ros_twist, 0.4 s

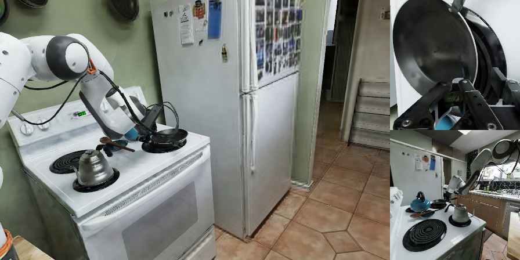R 766 193 78, 56 -2 -83, -83 3 -56, 33. Camera -78 -605 555, 78 51 -37, 52 -85 -8

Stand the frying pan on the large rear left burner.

twist: {linear: {x: 0.031, y: -0.001, z: -0.044}, angular: {x: 0.00, y: 0.00, z: 0.00}}
gripper: {position: 0.032}
